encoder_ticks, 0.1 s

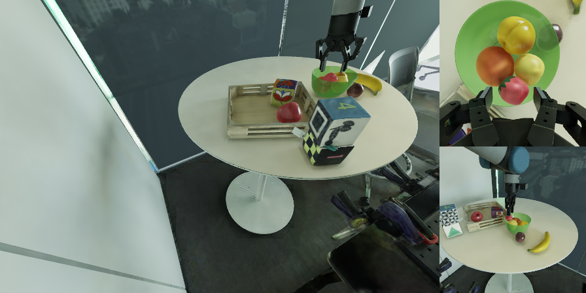R joints -200 -66 91 -109 -95 52, 604 -95 121, -13 -5 -99, -94 -32 14, 54. Camera 218 511 379, 66 -24 -72, -42 -90 -9
-222,1298,3082,811,966,2637,54

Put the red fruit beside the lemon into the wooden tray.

-224,1307,3105,780,967,2640,54
